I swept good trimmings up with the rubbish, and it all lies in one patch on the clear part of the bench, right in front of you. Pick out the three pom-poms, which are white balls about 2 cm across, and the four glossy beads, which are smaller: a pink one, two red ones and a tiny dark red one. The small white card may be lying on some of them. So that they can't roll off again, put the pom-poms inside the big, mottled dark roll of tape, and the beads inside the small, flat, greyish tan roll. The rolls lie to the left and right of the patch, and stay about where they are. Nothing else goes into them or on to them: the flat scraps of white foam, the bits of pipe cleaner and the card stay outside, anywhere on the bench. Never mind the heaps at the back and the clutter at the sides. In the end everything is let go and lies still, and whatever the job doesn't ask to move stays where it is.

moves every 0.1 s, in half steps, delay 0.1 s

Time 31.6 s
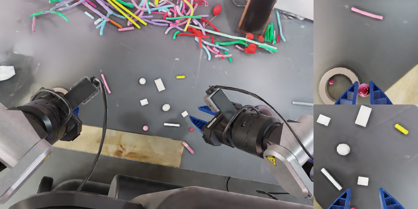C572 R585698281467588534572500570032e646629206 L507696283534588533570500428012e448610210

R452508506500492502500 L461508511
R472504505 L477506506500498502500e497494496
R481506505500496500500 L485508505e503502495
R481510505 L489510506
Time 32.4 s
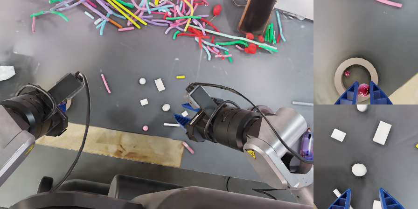C572 R575702283465588531568500573032e639632211 L500699285533588533570500429012e446609212

R489504504 L495506505
R488504502500496500500 L494506503
R487504504e500500514 L494504503500498500500
R490502504 L494504503
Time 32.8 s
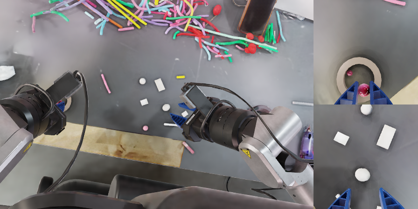C572 R573703283465588531567500574032e638633212 L499701286533588533571500429012e446609213

R494500501 L496502503
R498500500
R500500502
hold
R491518508 L508516509
R484534513 L513532514
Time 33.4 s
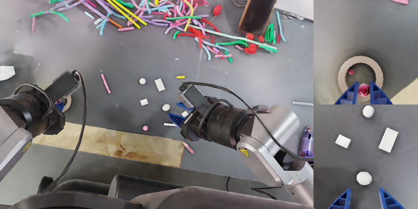C572 R572703284465588531566500575032e638633213 L498702287533589533571500430012e447609213

R482534511 L515534514
R486528511 L512530512
R489520508 L510520509
R492514503 L507512505
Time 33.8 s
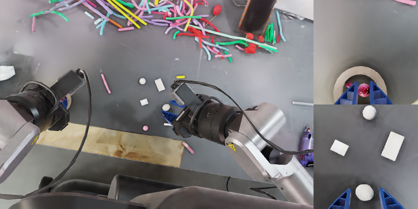C572 R570710286465588531567500575032e634634215 L501708289533589533571500430012e450614215

R494506503502500500478 L503506504502500500514
R496500501502500500478 L500502502502500500506
R496500499500500502488 L500502498
hold
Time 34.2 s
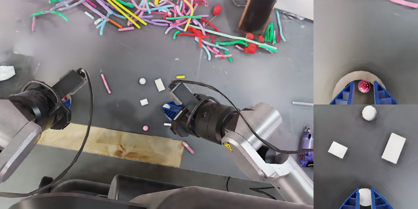C572 R569711287465588532567499575011e633634215 L501709290533588534571500430020e450615216

hold
hold
hold
R507484495 L495486493
R512470490 L488470488
